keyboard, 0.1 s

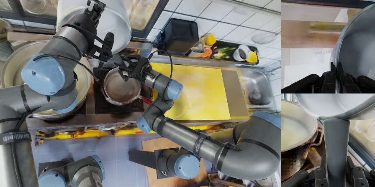R 131 734 380, -72 43 55, 47 -28 84, 34. L 19 448 404, 35 25 90, -8 97 -24, 4. Camera 1036, 30 91 29, 95 -31 0

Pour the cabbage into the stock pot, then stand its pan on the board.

R> d6 s2 k1 x34 L> d4 f1 w1 l1 x4
